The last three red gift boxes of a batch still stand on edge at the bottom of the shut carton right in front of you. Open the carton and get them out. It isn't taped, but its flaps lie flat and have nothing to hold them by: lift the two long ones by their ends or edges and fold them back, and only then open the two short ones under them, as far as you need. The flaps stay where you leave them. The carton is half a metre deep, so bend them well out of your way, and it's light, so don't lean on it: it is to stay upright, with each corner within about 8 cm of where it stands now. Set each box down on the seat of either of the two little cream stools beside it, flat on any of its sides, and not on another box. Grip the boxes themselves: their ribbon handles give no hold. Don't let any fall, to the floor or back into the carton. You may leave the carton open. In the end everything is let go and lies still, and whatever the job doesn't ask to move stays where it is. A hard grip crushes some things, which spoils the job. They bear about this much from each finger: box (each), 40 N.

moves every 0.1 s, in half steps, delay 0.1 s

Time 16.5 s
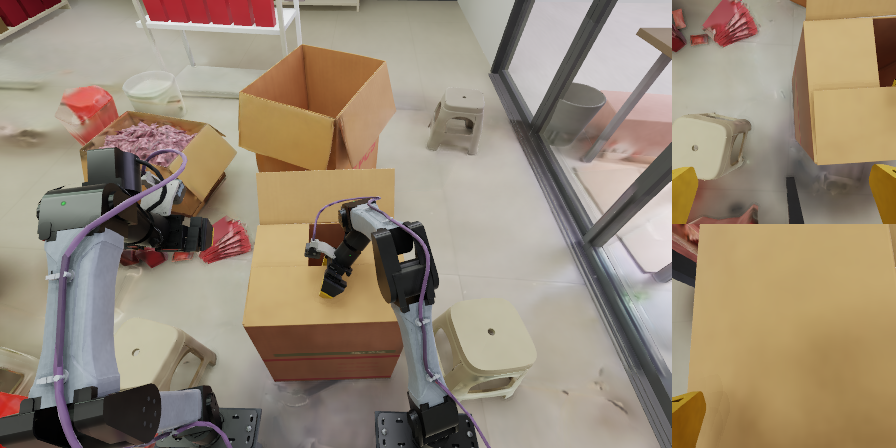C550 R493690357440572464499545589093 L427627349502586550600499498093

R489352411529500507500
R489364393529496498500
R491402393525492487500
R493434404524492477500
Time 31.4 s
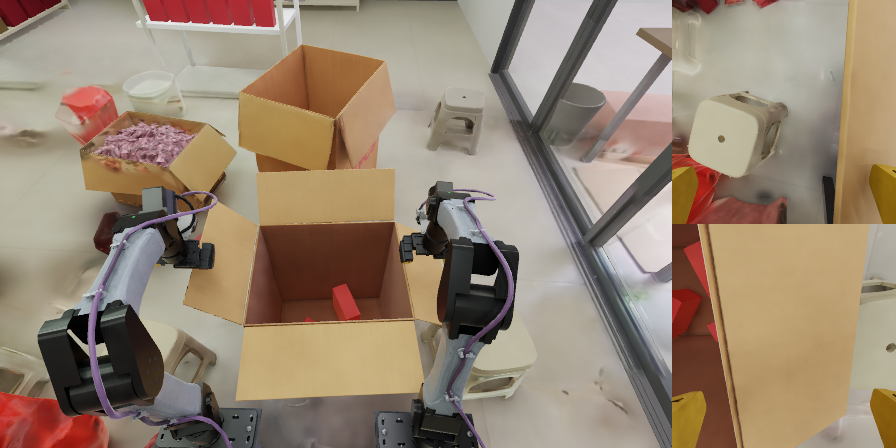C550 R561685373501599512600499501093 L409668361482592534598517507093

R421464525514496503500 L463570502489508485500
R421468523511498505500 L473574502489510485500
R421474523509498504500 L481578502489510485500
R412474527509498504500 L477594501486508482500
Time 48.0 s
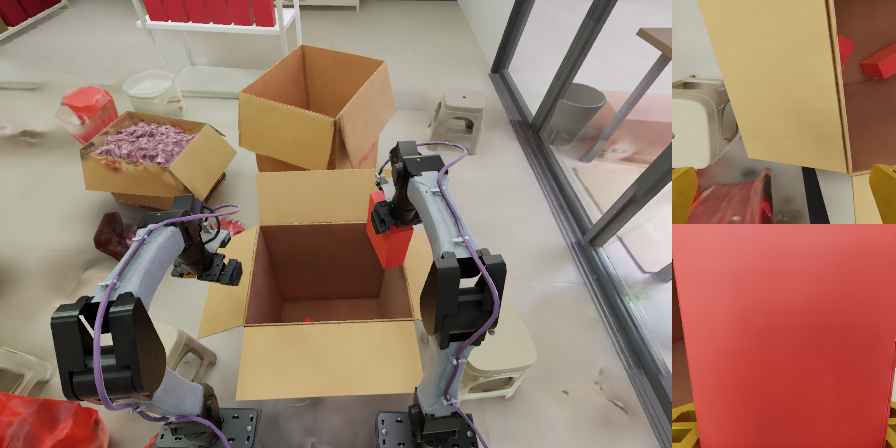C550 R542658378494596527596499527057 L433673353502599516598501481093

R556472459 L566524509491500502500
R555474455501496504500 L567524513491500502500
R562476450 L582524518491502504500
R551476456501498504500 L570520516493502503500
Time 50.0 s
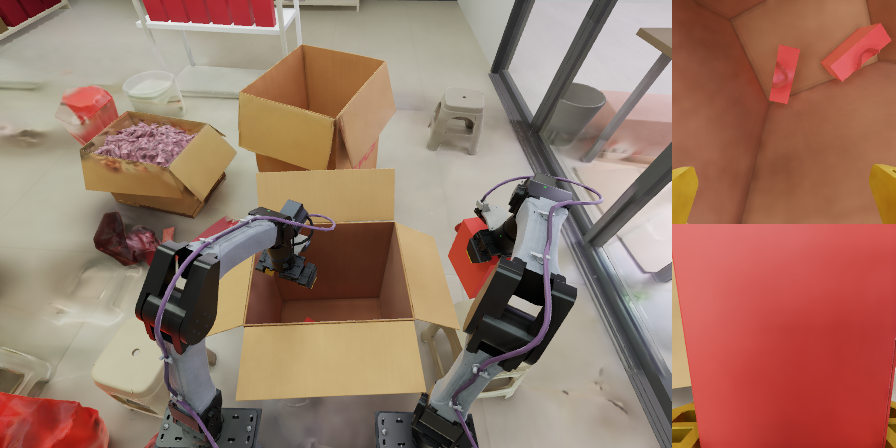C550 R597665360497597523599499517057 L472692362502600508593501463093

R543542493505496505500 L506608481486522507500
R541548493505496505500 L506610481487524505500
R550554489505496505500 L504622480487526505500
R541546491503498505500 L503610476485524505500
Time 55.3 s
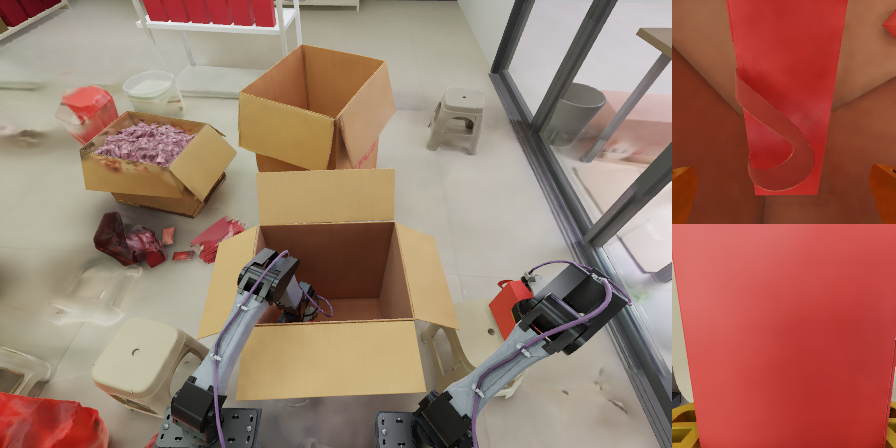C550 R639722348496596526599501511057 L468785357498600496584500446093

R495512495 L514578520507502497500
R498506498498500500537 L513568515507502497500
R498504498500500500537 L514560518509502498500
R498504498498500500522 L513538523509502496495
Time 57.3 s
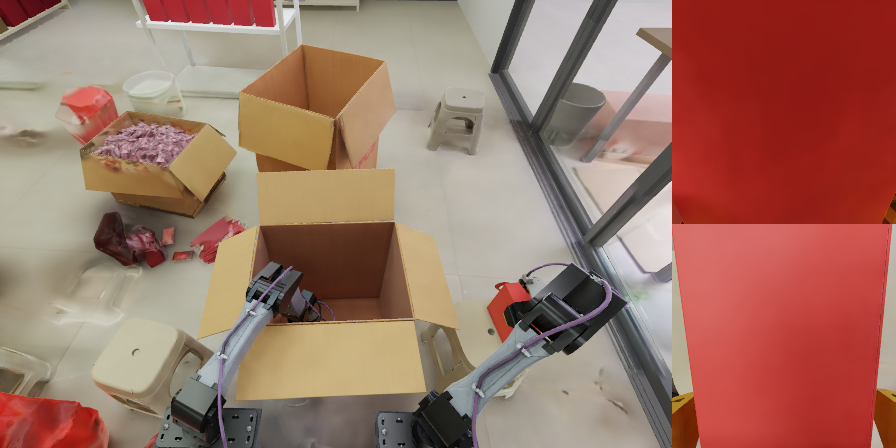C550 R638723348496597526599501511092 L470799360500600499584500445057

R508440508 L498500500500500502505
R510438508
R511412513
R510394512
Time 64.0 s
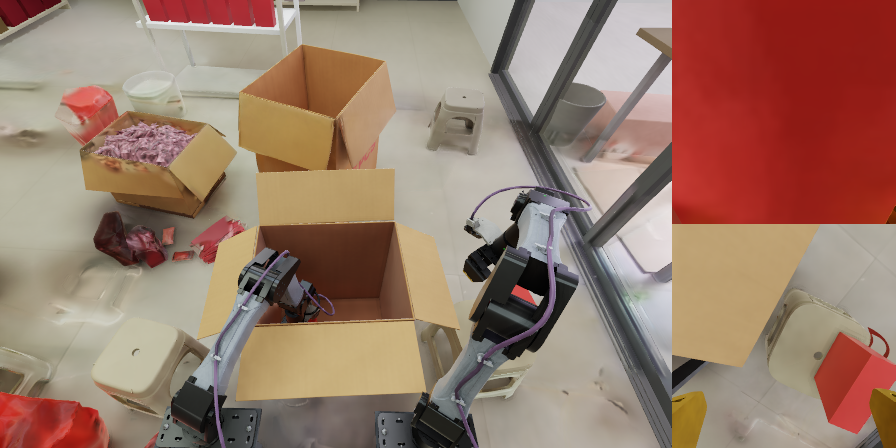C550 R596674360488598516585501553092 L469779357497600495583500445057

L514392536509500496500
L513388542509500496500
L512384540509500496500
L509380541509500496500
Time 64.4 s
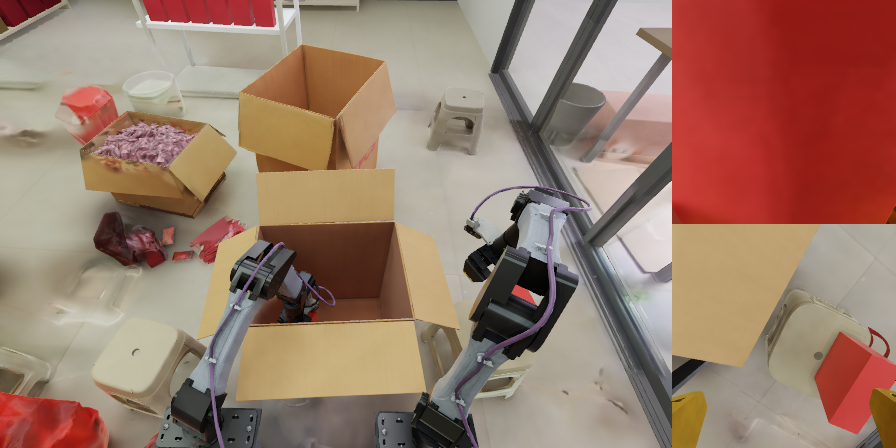C550 R596675360488598516585501553092 L470766359497600495583500445057

L508378539509500496500
L504378538507500497500
L501402531507502497500
L500402529505502497500
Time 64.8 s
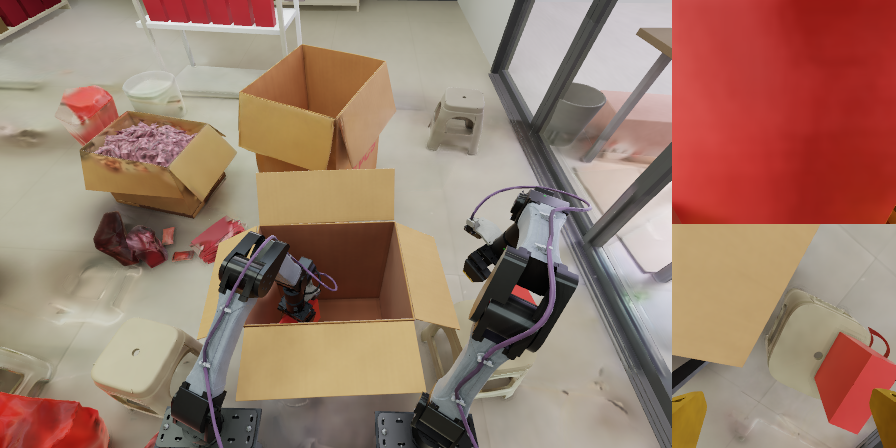C550 R596675360488598516585501553092 L471752363498600496584500445057

L500396529505502497500
L501380533507502497500
L505392540512502494500
L509388543513502495500
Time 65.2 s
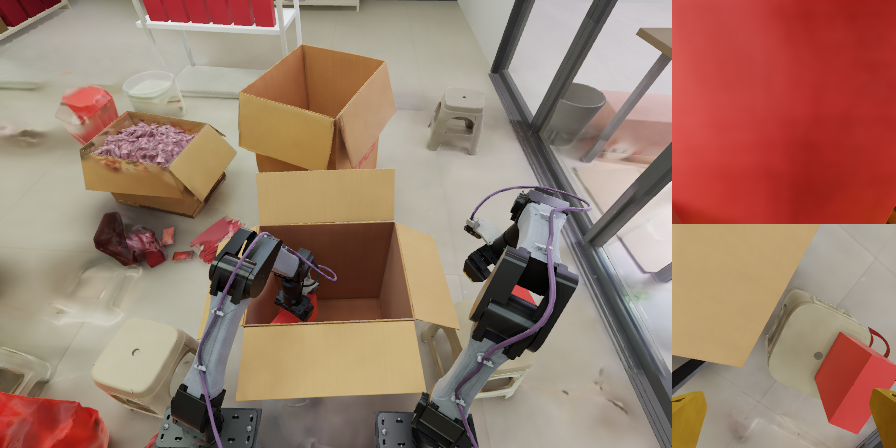C550 R596674360488598516585501553092 L470742363497600493584499445057

L508384539513502495500
L507374534512502494500
L507388534513502495500
L508384537513502495500
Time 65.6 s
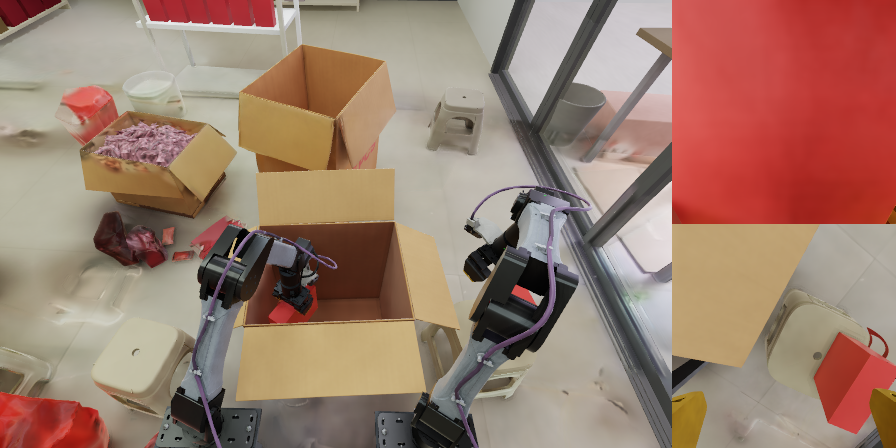C550 R596674360489598516585501553092 L470730364497600494584499445057

L505382532512502494500
L504372528512502494500
L504386528513502495500
L504382528513502495500
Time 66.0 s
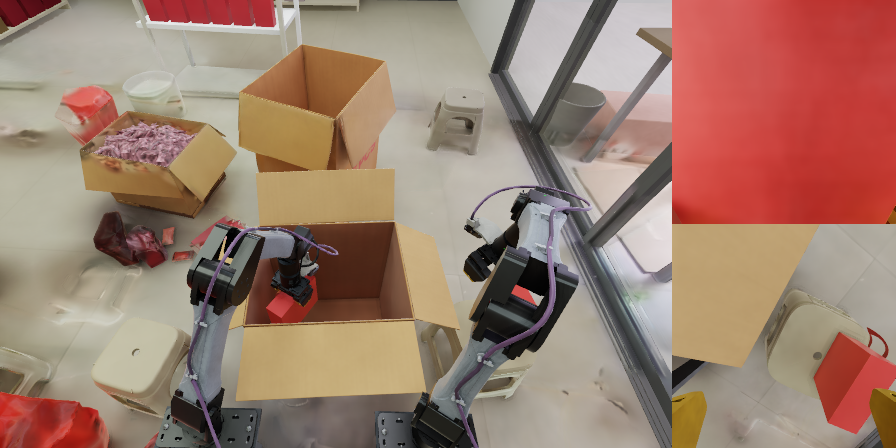C550 R596674360489598516585501553092 L471719365497600494584499446057

L503380525512502494500
L503370523512502494500
L503384521513502495500
L501380521516502493500
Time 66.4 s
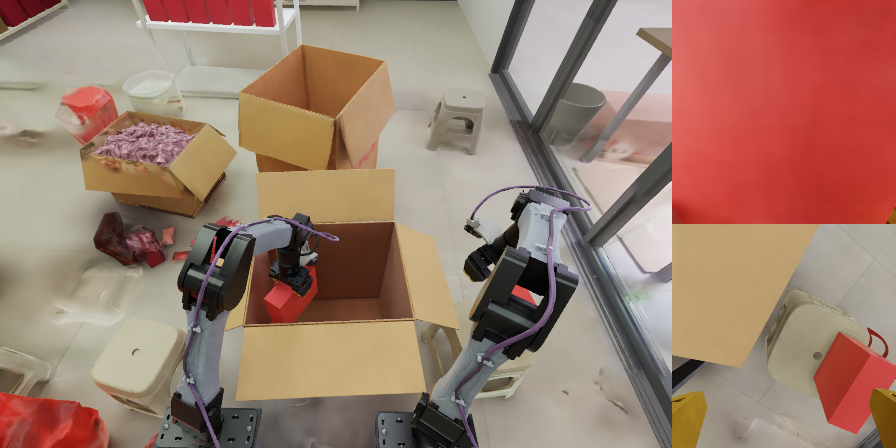C550 R596674360489598516585501553092 L471707366497600494584499446057

L500380516516502493500
L500370516518500492500
L502384519518500492500
R477502501498490498500 L500378518521500490500
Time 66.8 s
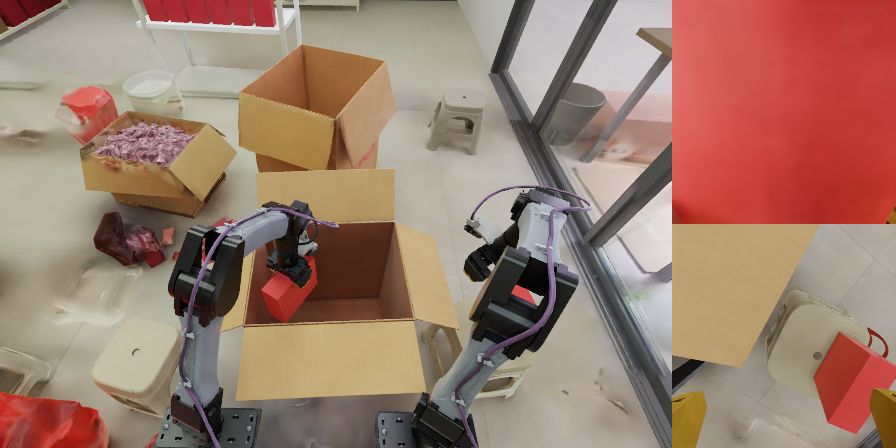C550 R596674360489598516585501553092 L471695367498600496584500446057

R454502502498480498500 L498376516520498492500
R434504502498470498500 L499368514521498490500
R439504497498472498500 L499382514521498490500
R436498492499470496500 L495380511523498491500
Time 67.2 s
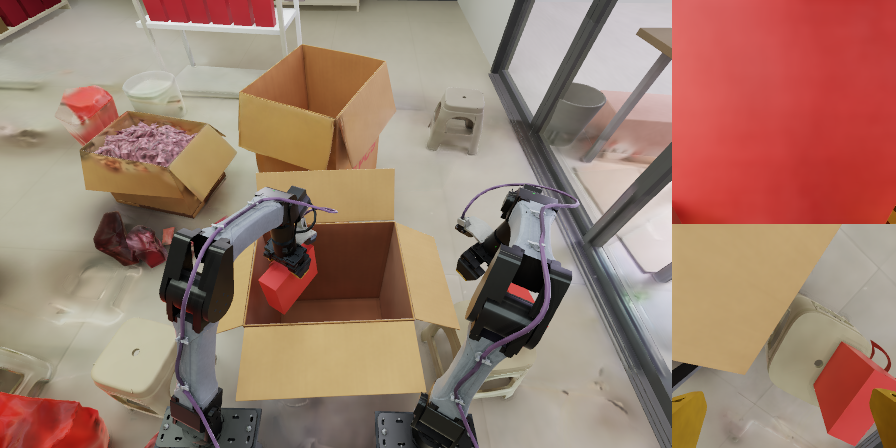C550 R589676362486598514579502561092 L472683368499600499584500446057

R432490491501468494500 L488378508523496491500
R426486492503464495500 L486374509523496491500
R416482491506460493500 L466376505525494491500
R413482493506458493500 L449386499522494493500
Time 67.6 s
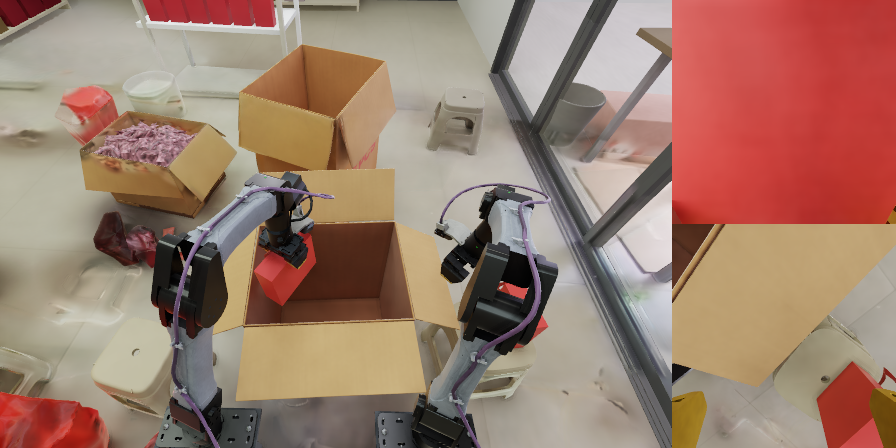C550 R578678363484598511568503573092 L470672368501600503585501447057

R426484490506464493500 L446404494518494494500
R430486490504464493500 L436424492517496496500
R435488489504466493500 L428438490517498496500
R431488489504464493500 L417448485517498498500
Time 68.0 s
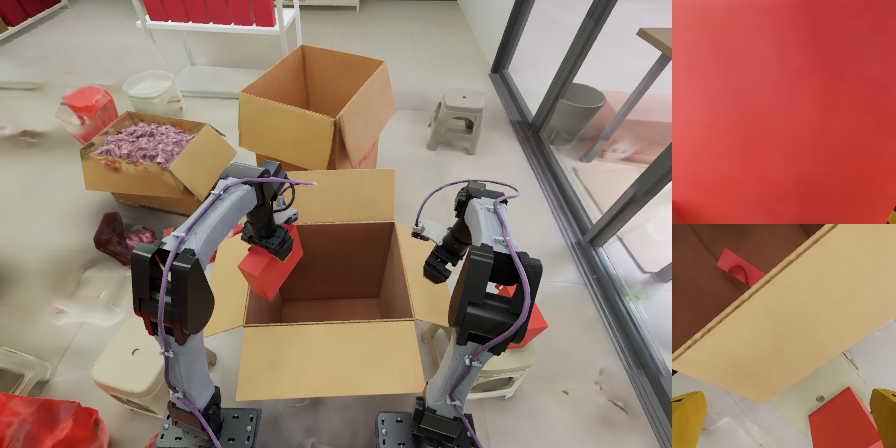C550 R565678365483598508554502584092 L460664366501600505588502452057

R452486485504472493500 L438458486513502499500
R454486486504474493500 L440468486513502499500
R454486486504472493500 L435474487512504501500
R441486487504468493500 L420474482512502501500
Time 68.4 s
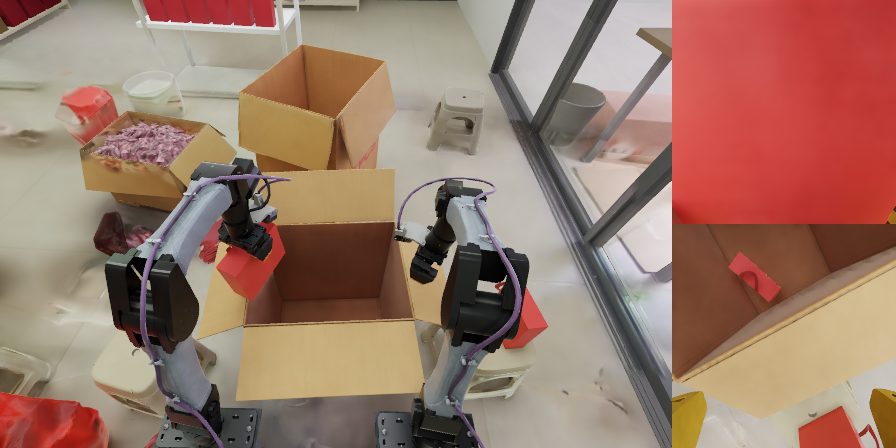C550 R557678365482598506543502590093 L449663363500600503589501454057

R450486487504472493500 L430468490516500500500
R452488485502472492500 L433468489516502500500
R452490487502470492500 L431472487516504502500
R441490489502466492500 L420476484514504501500
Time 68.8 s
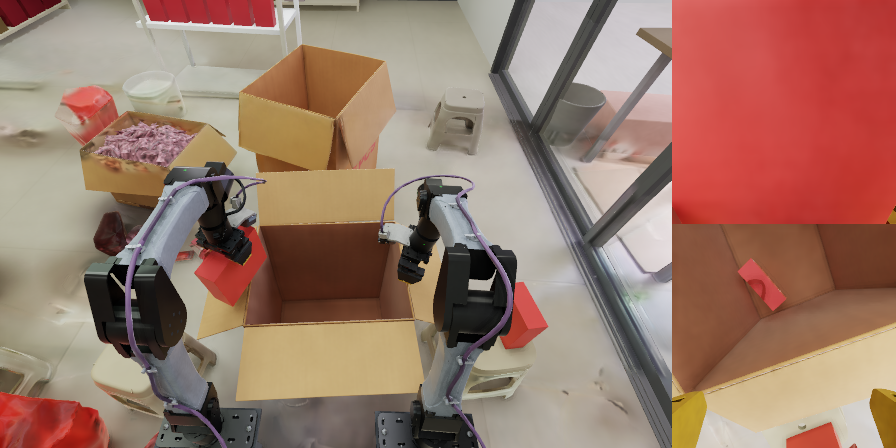C550 R547678366482598504529501596093 L437662360500600503590502457057

R455490490502472492500 L435476489516502502500
R461496491502472492500 L434480491516502504500
R462502494500470492500 L435484489516504504500
R454508494500466490500 L421488488518504504500
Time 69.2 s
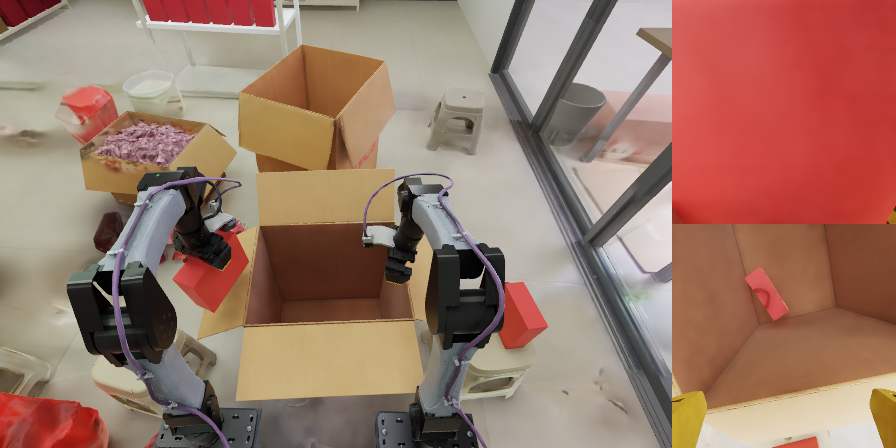C550 R538678365481598503516500599093 L426663357499600501591501460057

R462510494500472492500 L435484496518502504500
R471524491498472491500 L436488502520504504500
R479534495498472489500 L433492505521504505500
R474544498498468489500 L420500500520504504500
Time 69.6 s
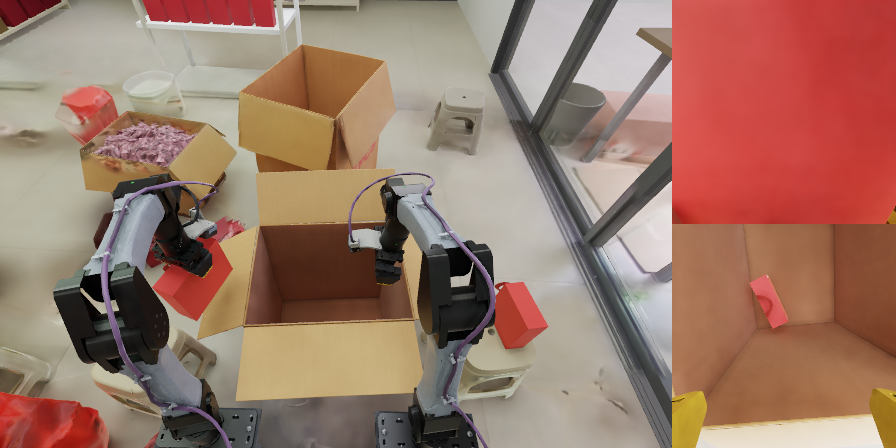C550 R531680366482598501503500600093 L416665353500600499592500462057

R479538495500474490500 L434494504520502504500
R487546495500476492500 L437498506520504504500
R494558492500478492500 L437508508520506504500
R494576490498476491500 L425518504516504504500
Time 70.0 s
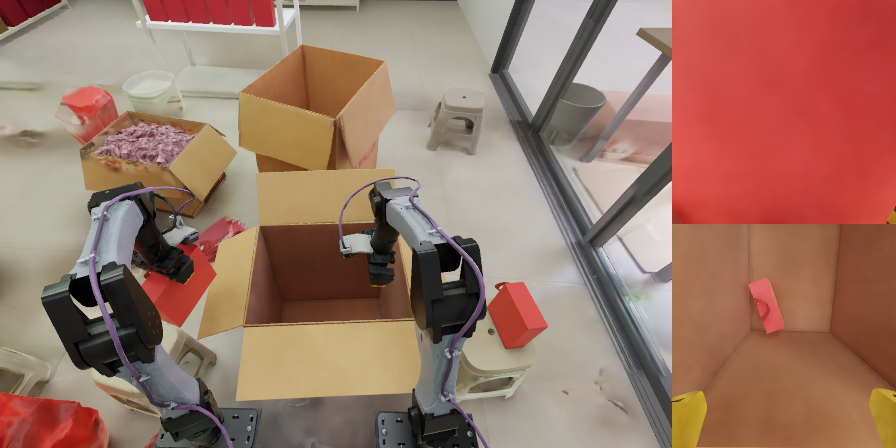C550 R526685367482598501491498600093 L405668350500600499593500464057

R495566487496480489500 L437514508516502504500
R499572487498478489500 L438520513516504504500
R504576491500478490500 L436534510514504503500
R508592490498476491500 L425544506512504503500
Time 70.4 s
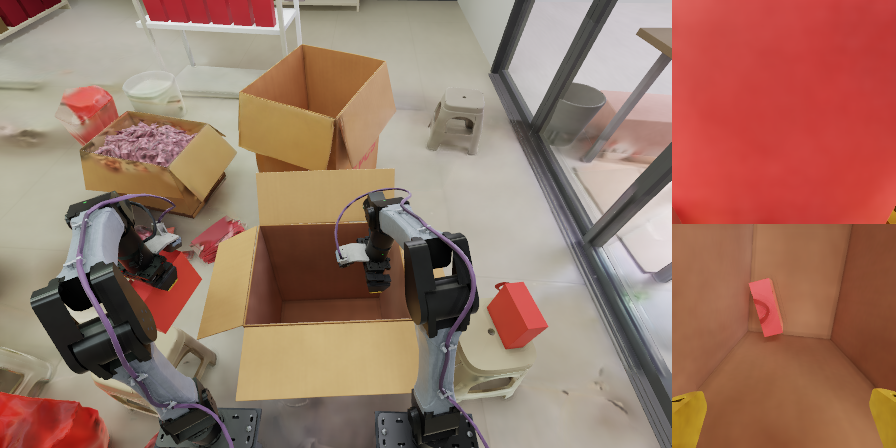C550 R524694367483598498483499599093 L395671347500600500594500467057

R509580488498480491500 L434534510512502503500
R509582488500478492500 L434532512512504503500
R509582488502476490500 L431532513513504505500
R509594488500474490500 L422540509511502505500
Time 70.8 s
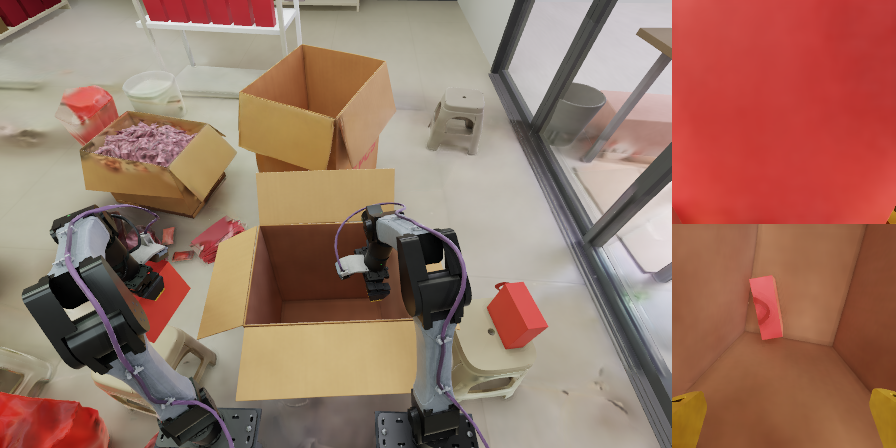C550 R524706367483598497475499597093 L386678345501600498595498469057

R509580486498478489500 L432530511513502505500
R510580484498482491500 L430530511513502505500
R512580482500486492500 L426528512513504507500
R513594478500486492500 L412534509513502507500
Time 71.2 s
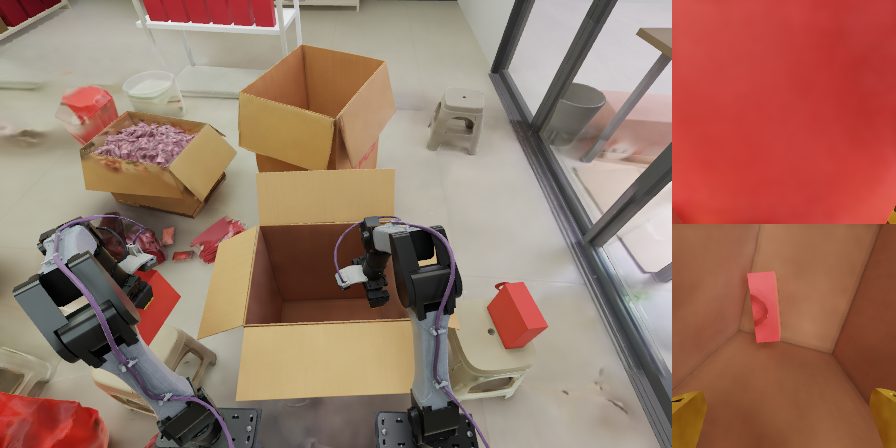C550 R524718367484599496468499595093 L377685341503600496596496471057

R514580476498488491500 L421522515515502507500
R514580476500492492500 L416516518516502512500
R515580481502494492500 L414514520516502512500
R515592477500494492500 L402524517514500511500
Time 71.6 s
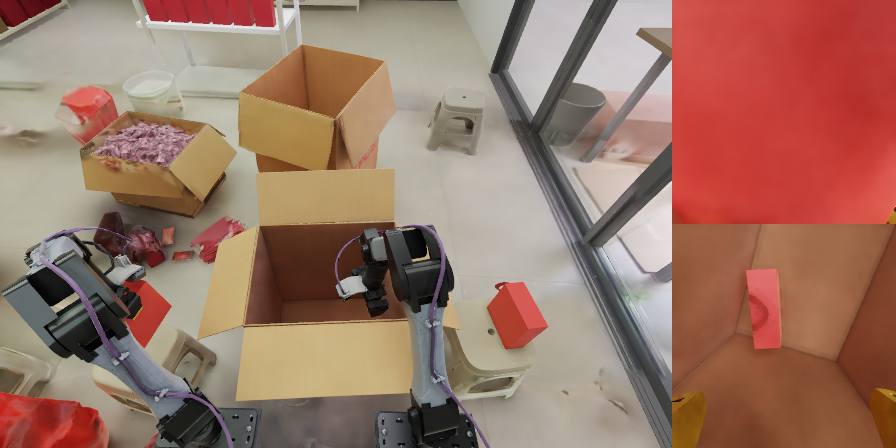C550 R524729365484599496466499594093 L368691339505600495596494474057

R516578473498494491500 L415520514514500511500
R519578471498494491500 L420522511512500511500
R518580475500494492500 L422522511512502511500
R520592476500496492500 L409530512511502513500
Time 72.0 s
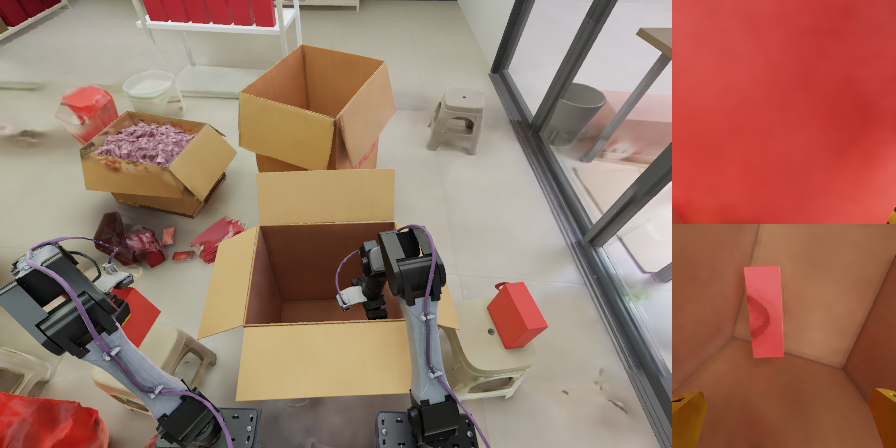C550 R525741364484599496465499594093 L359698337506600495597493476057

R521576470498496491500 L422522511510500512500
R521574470498496491500 L434530510510502512500
R520576474500496492500 L444534514510504512500
R520590474500496492500 L443546516511504513500
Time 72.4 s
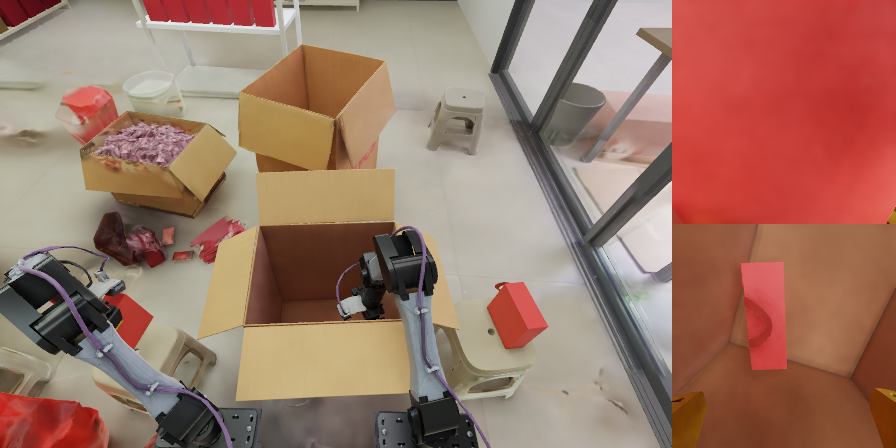C550 R525753362484599495465499594093 L353705336507600495597492478057

R520574474498496491500 L447536515511504513500
R519568480500496492500 L453536516511502515500
R518560494504496493500 L459532517511502515500
R517560498504496493500 L467538519511504515500
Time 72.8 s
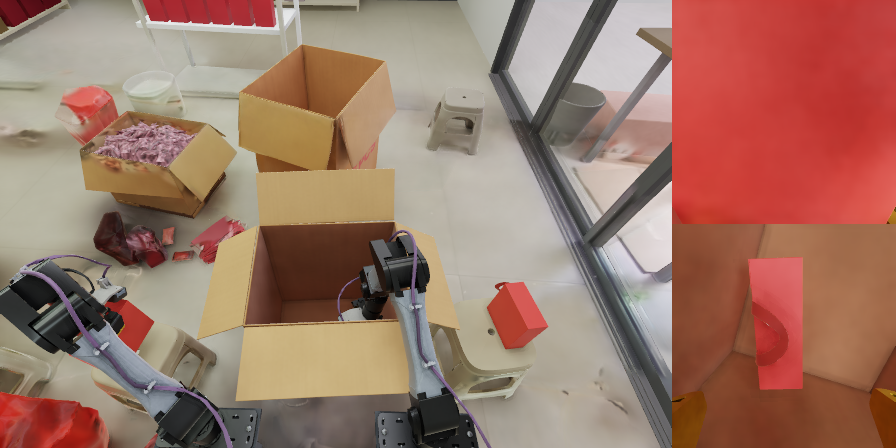C550 R526765358484599494465500594093 L349712336506600496597493478057

R519558488502496492500 L475542513508504510500
R520548482500498492500 L480540508506504510500
R520532486500498492500 L482528508506502508500
R519518490500498492500 L482524508506502510500
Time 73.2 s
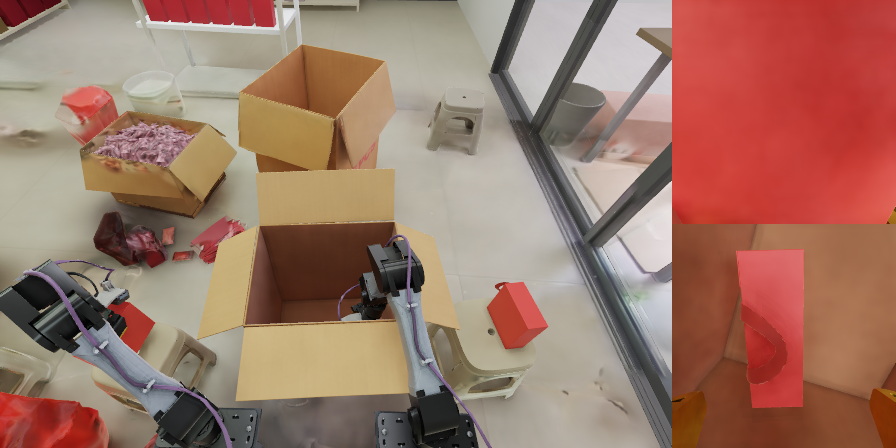C550 R526773357484599495464499593093 L349718337505600496597494477057

R518508492500498492500 L482522508506502510500
R519506490498498491500 L482524506506502508500
R520506486496498491500 L485526505505502507500
R520506486496498491500 L485526505505502507500
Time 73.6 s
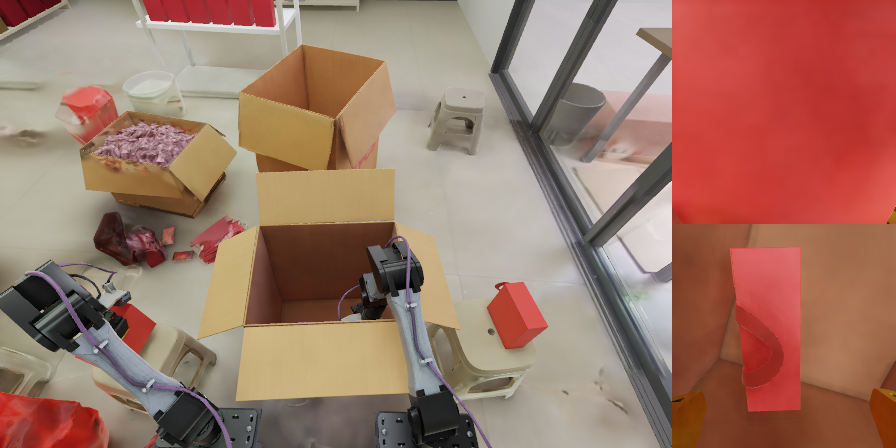C550 R526773359485599496464498593093 L348720337504600497597495477057

R518506484495498493500 L485524505506502508500
R514506483495498495500 L484522507506502508500
R510504484495498497500 L484516507506502508500
R505502485 L484510507505502507500
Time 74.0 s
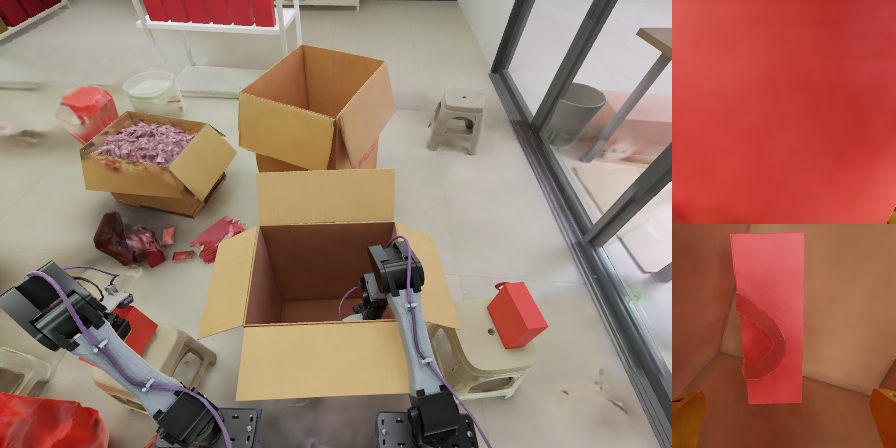C550 R528774358487599496463499593093 L348723337504600497597495477057

R504502484 L485508505505502507500
R501500486 L485506505505502507500
R501500486 L487506505505502507500
R501500488 L485506505505502507500
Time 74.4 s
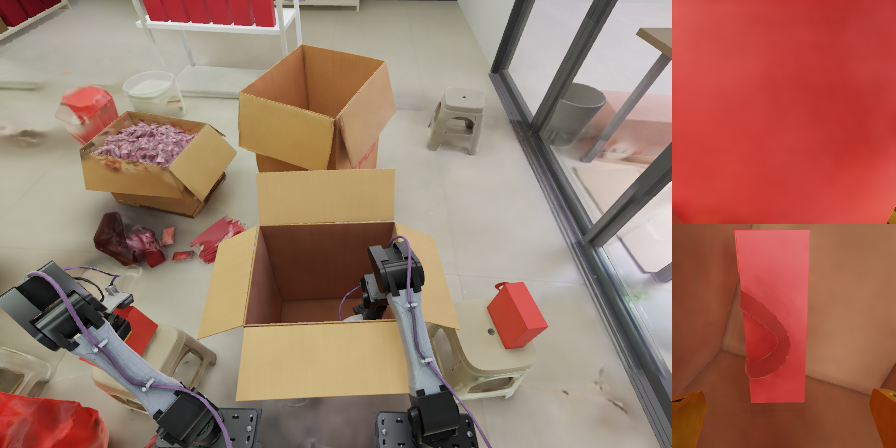C550 R528774358488599495463500593093 L348723337503600497597496477057

R499500494 L487504503505502505500
L491502502
L494502501
hold
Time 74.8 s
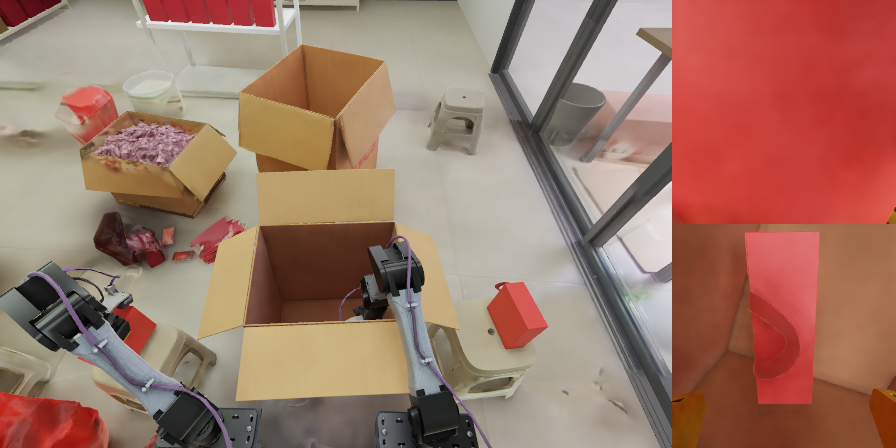C550 R528774357488599494463501593093 L346724338501600499597499477057

hold
hold
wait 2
R500530500 L502506500
R502560500 L502512500
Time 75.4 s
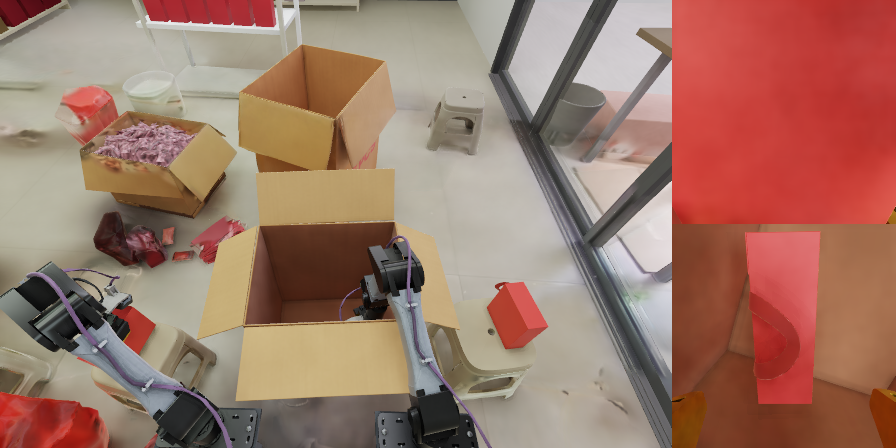C550 R529774356488599494463502593093 L346724338501600499597499476057

R502558502 L502512500
R500562510 L502518500
R498564520508500502500 L502520500
R497552522510500502500 L502516500
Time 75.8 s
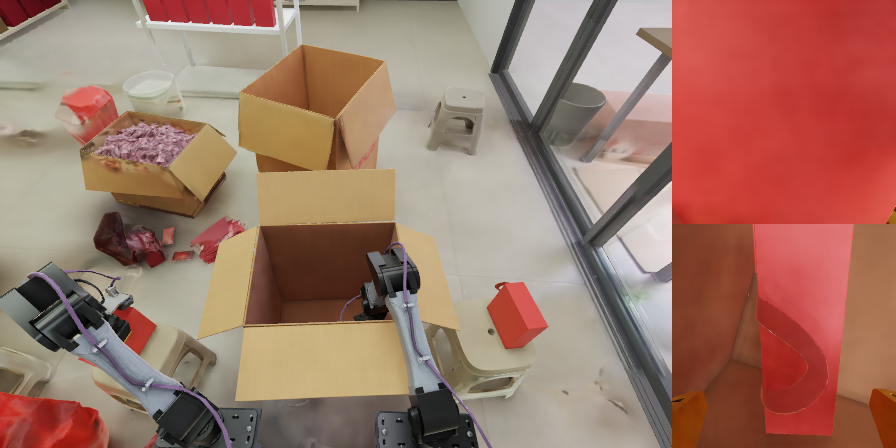C550 R529786354489599490463505593092 L346726338501600499597499476057

R496554520510500502500 L502510500
R497552522510500502500 L502506500
R495560523508500502500 L502506500500500500537
R495558521508500502500 L500506500500500500537
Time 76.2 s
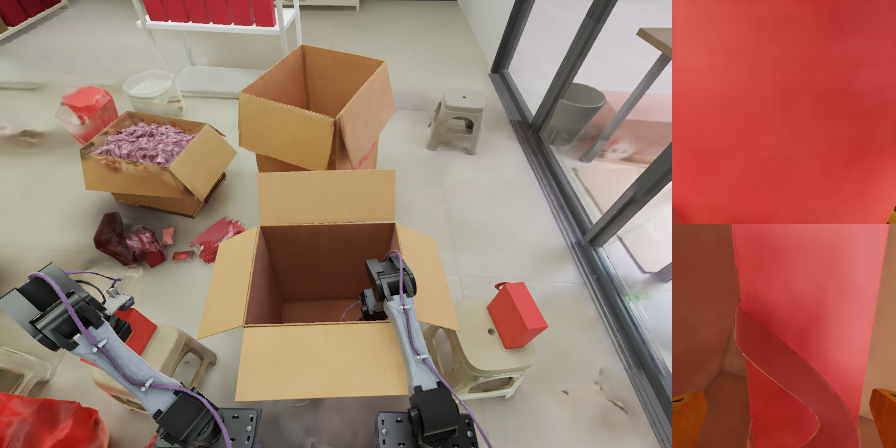C550 R529796353489599491463505593092 L346727338501600499597499476071

R495534521508500502495 L502506500500500500522
R497514522508500502495 L502504500
R495500523510500502490 L502504500
R496498528510500502490
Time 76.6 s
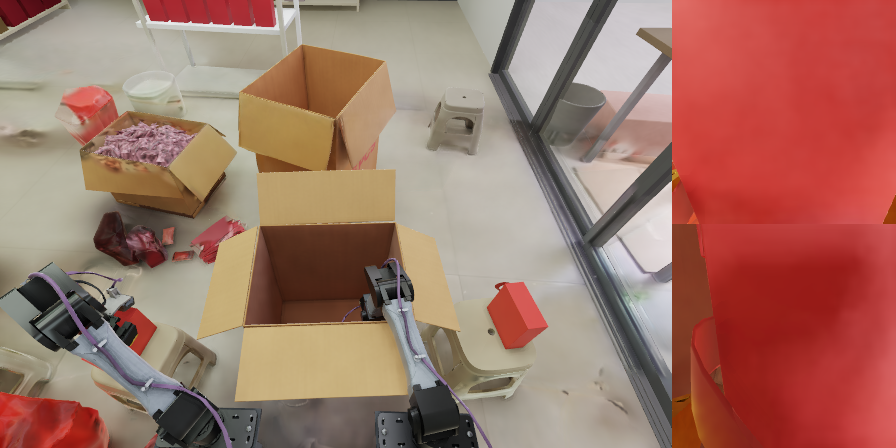C550 R529800353489599490463505593085 L346727338501600499597499476092

R496498528510500502490
R494498527510500502490
R495498523508500502490
R496498520508500502490
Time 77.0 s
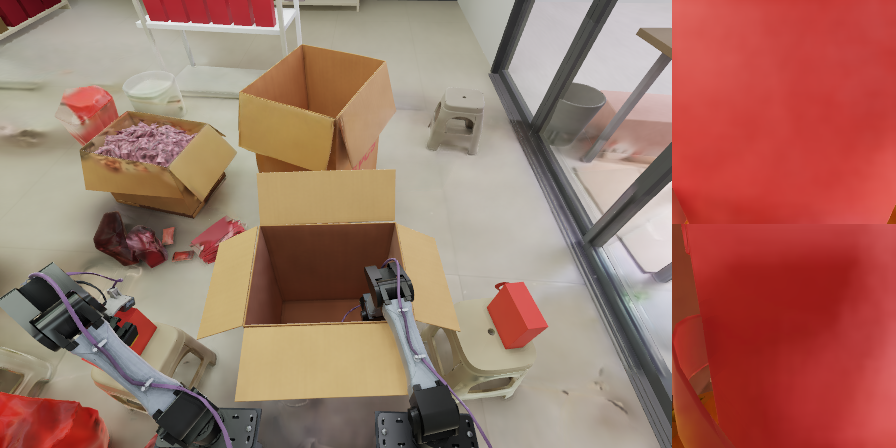C550 R529800354488599492463503593069 L346728337501600499597499476092

R497498514506500501490
R498498508502500500490
R499498504500500500490
R500498502500500500490
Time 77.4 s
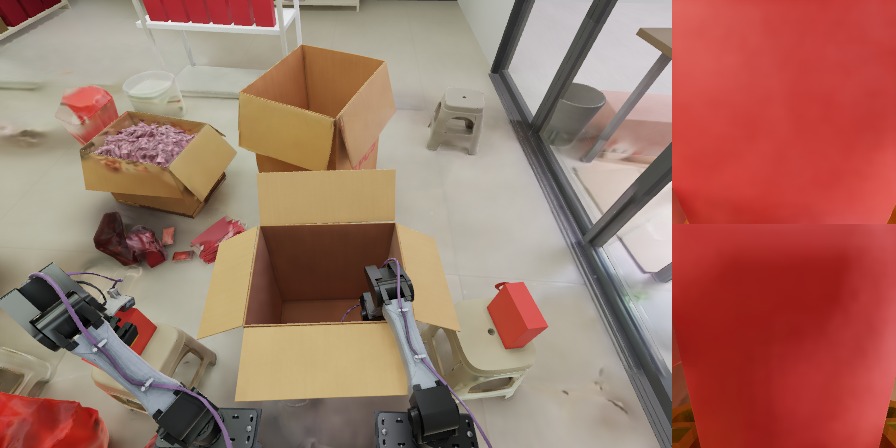C550 R529800356488599494463501593057 L346728337501600499597499476092

R500498500500500500490
R500498498500500500495
R500498498500500500495
R500498498500500500495 L495470503
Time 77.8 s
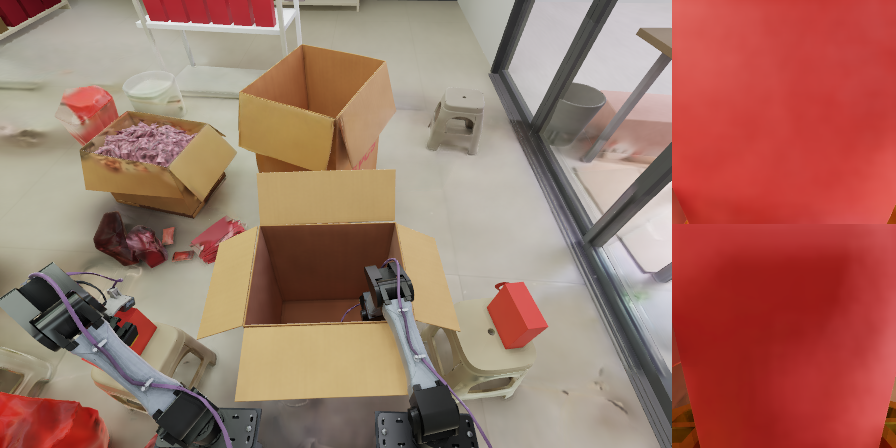C550 R529800356488599494463501593056 L346728337501600499597499476092

R500498498500500500505 L490442506
L488414510
L483390513
L502378511504500501500
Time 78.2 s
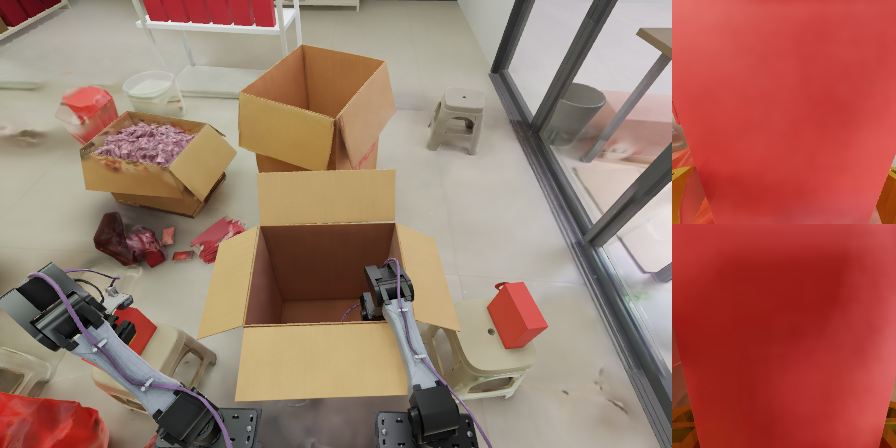C550 R529800356488599495463501593056 L345724338502600498597498476092

L523368507506500499500
L529378507508500500500
L543384508510498500500
L562396508511500496500
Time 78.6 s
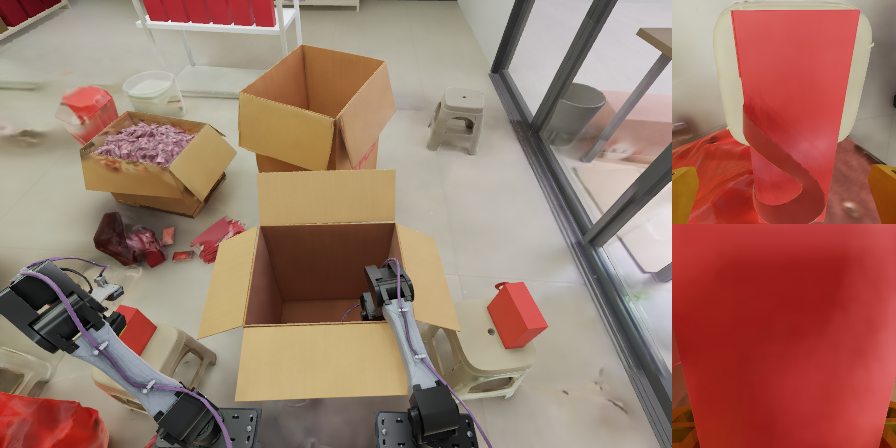C550 R529800356488599495463501593056 L345710339500600501597500476092

L576406507512500494500
L578402509514498493500
L574400510513496495500
L570404510513496495500
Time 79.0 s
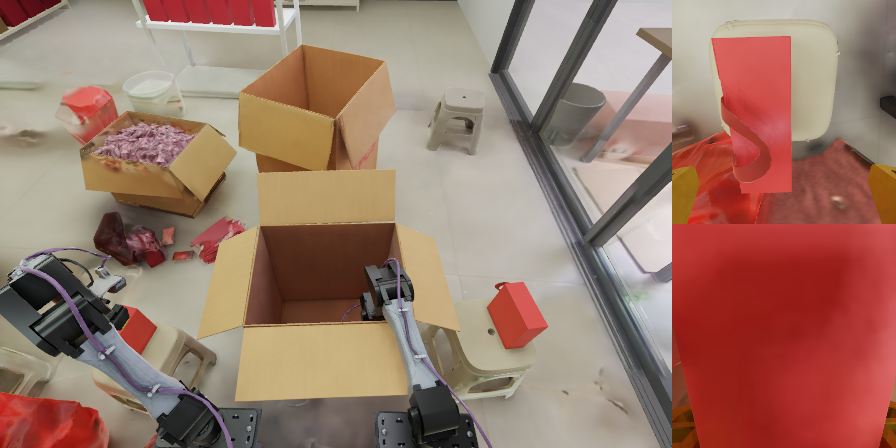C550 R529800356488599495463501593056 L354700340501600504597500475092

L558424507512496494500
L554434504510496494500
L549442501510496494500
L549444501508496494500
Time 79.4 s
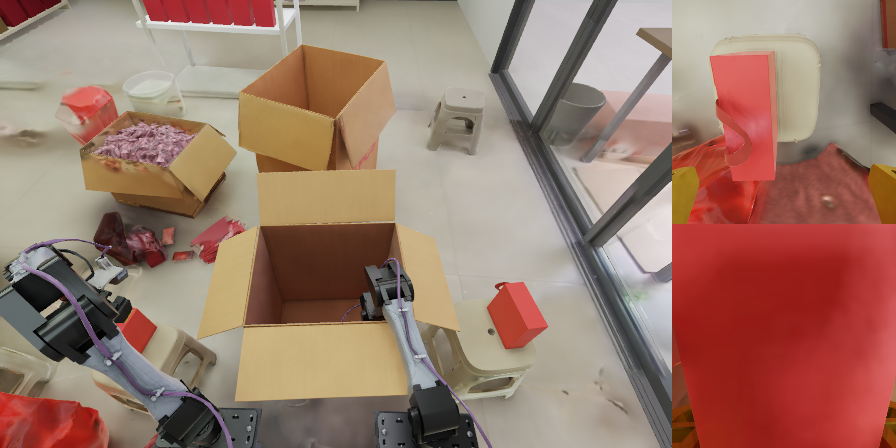C550 R529800356488599495463500593056 L359693340502600508597500475092

L547442502509496496500
L540444503509496496500
L538450502509498496500
L536452502507498497500
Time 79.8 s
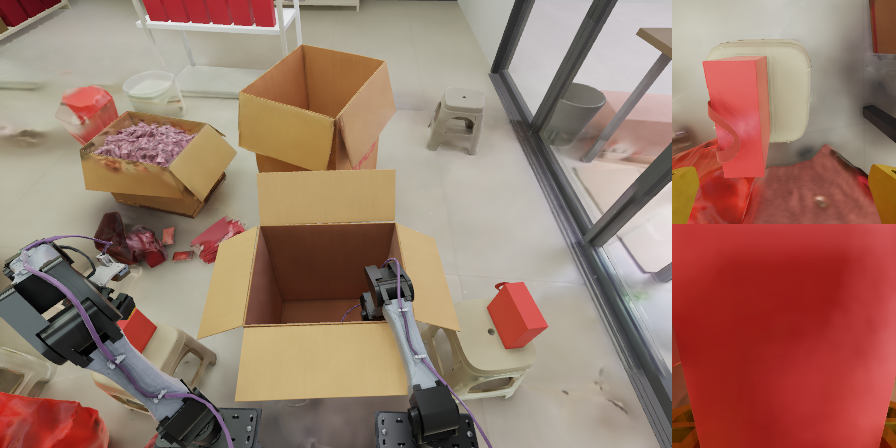C550 R529800356488599495463500593056 L363689341503599510597499475092

L536454502507498497500
L539454501507498497500
L535454500507496497500
L529460498507496497500
